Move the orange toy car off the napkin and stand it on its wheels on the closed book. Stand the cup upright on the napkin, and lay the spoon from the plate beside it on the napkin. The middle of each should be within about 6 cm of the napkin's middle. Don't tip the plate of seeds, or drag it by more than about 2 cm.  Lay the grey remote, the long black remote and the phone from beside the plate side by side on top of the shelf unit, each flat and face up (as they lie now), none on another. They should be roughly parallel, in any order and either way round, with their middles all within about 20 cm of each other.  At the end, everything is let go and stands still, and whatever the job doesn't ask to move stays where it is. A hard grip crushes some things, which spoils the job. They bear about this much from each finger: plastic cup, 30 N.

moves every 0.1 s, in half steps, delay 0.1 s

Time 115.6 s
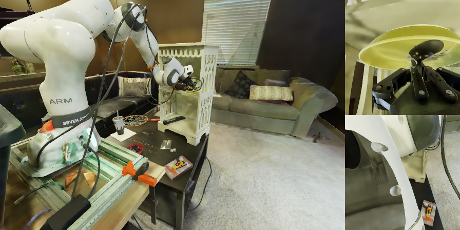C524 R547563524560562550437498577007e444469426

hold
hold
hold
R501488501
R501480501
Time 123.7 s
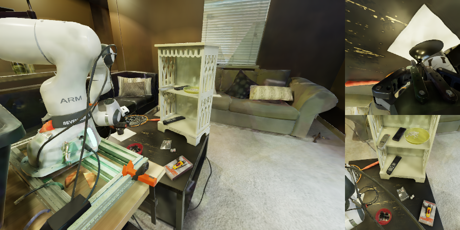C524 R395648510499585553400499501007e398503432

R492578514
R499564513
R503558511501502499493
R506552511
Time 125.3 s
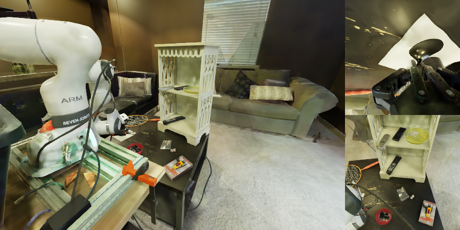C524 R392661512499584555400499500007e397519428

R506514497
R506508497
R504504499
R504500499
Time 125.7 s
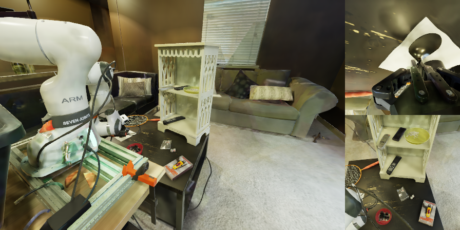C524 R392664512500584554400499501007e396521427

hold
hold
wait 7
R500496500500500500515
R499496499500500500515
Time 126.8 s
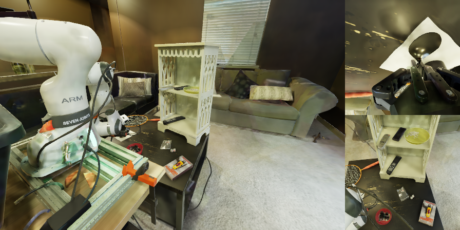C524 R393664512500584554400499501007e396521427

R499496499500500500515
R497496500500500500505
R496494501
R494494503
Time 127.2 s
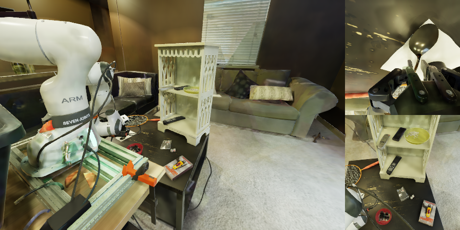C524 R393664512500584554400499501022e396521427

R496494501
R496496501
hold
hold
hold
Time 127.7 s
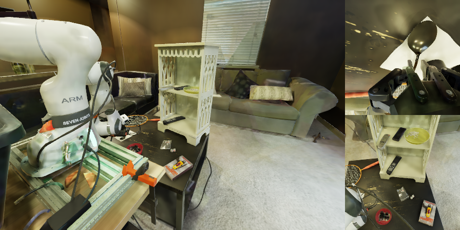C524 R393663512500584554400499501022e396520427

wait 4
R504478496
R510458490497498500500
R538428487494504500540
R562402488493508502540
R585410493494512503540
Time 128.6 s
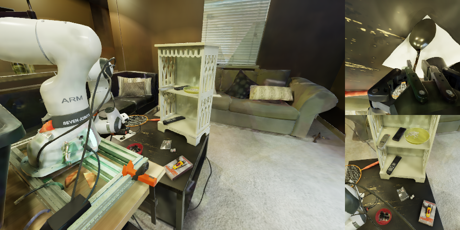C524 R396658511502585552400500504035e398514429

R596426495497514506540
R598448497499516507532
R596464498502516507522
R591472504502516507513
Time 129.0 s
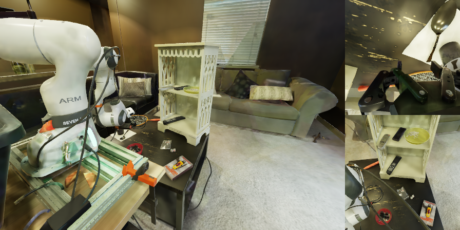C524 R412648512506586550401499513072e405503433

R586476508504518507500
R587476514506518508500
R587476517506518508500
R588474518506520508500
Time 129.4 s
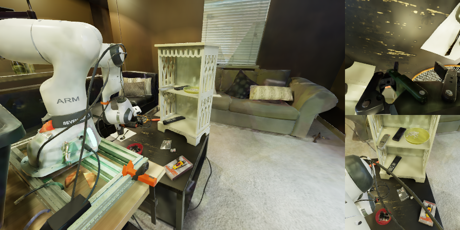C524 R426645513509586550403498522076e413500434

R591474518506520508500
R589476517506520508500
R589478517504520510500
R589480517504520510500
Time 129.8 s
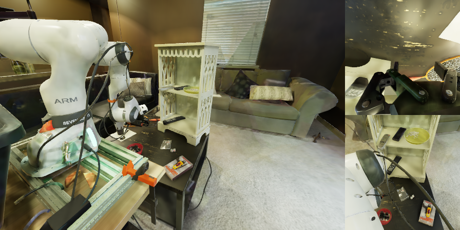C524 R441642515513585551405496532076e421498434

R589480520504522510500
R591482521503522508500
R590482525503520508500
R591484527503520508500
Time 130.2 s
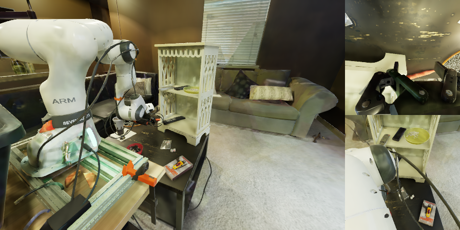C524 R455638516517585551409493542076e429496434

R594484527504520510500
R597484527504522510500
R597484527504522510500
R595484528504520507500
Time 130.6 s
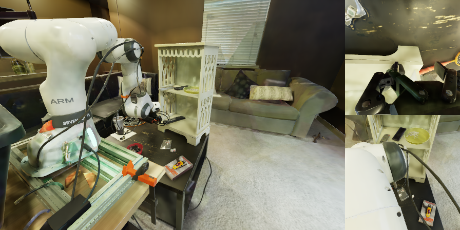C524 R469635518521584550415491551076e436495432

R590486528504520507500
R578488525504518507500
R567492523504516507500
R558494520503512506500
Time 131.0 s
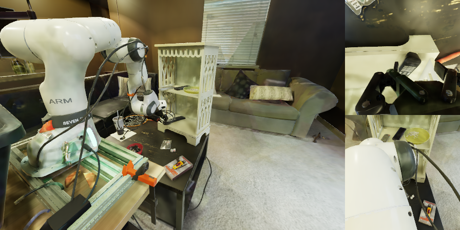C524 R481633520523584549420488558076e441495431

R547496518503510506500
R531500516504508504500
R527502515503508503500
R523502514503506503500
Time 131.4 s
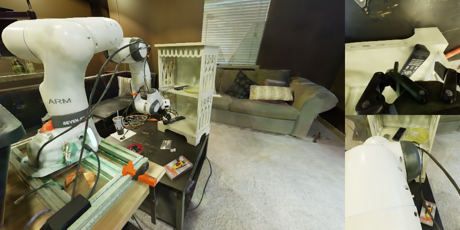C524 R487631521524584548422487561076e443495430

R526504514503506503500
R530504512503508503500
R533504512503508503500
R533504512503508503500
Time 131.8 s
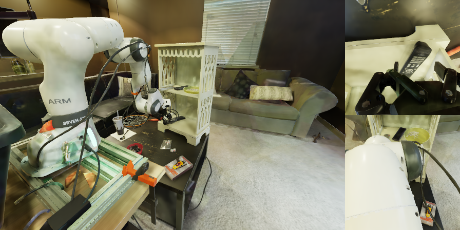C524 R488631522525584548423487562076e444495430

R527504512503506503500
R523506511503506503500
R516508510
R513510510
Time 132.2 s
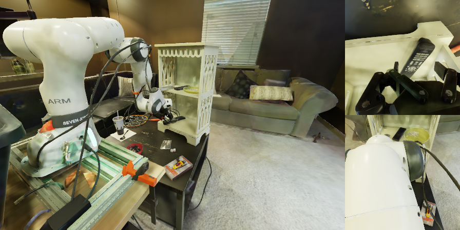C524 R491630522525584548424486563076e445495430

R510510510
R510510510
R510510510
R507510507
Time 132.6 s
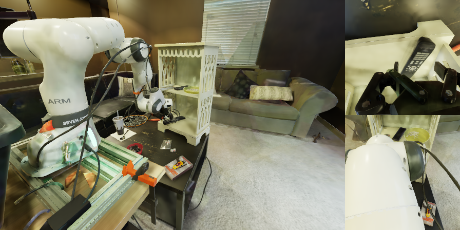C524 R491630523525584548425485565076e445496430

R504508504
R500504503
hold
R497498503
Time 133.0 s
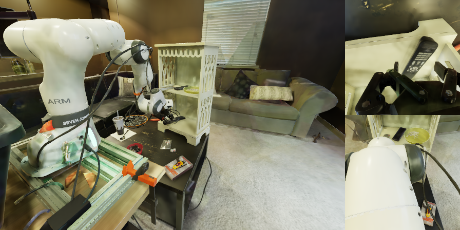C524 R492632523525584548426485565076e445497429

R499496501
hold
hold
hold
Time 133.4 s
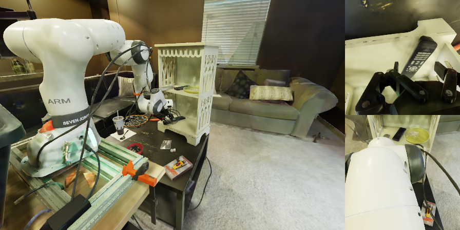C524 R492631524525584549425485565076e445498429

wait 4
R505504521499498499500
R511510544
R512520556
R514530561499496499500
R512542551
R511548541
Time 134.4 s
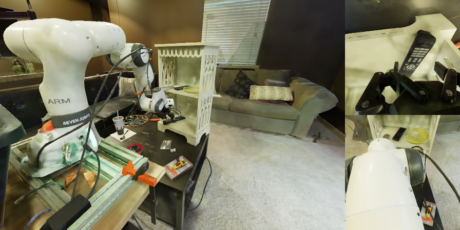C524 R493633530523585547425485564076e445503429

R509540528
R508538524
R506534523
R505530524
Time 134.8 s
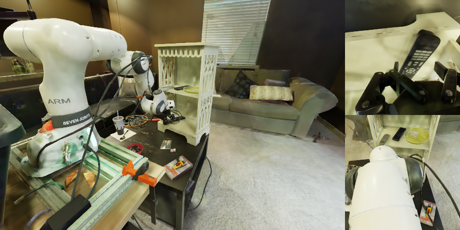C524 R494638533523585548424485564076e445511427

R503524520
R502522518
R502522518
R502524518
